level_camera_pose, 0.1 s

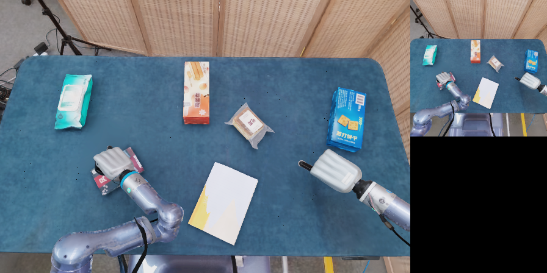R 325 758 200, -18 98 10, -86 -21 46, 58, tips -30 83 127, -46 133 146, -40 75 88, -58 70 83, -71 71 70. L -283 818 214, -20 98 6, -56 -16 82, 97, tips 6 70 139, 17 157 145, 25 77 92, 37 78 76, 51 81 62. Camera 843, 0 93 37, 100 0 0
R581690300482598510414479546058t500500500i500500500m500500500r500500500l500500500 L429705303480598506444484582097t500500500i500500500m500500500r500500500l500500500

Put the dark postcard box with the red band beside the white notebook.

R581690300482598510414479546062i500499500 L429705305481598503444487582103
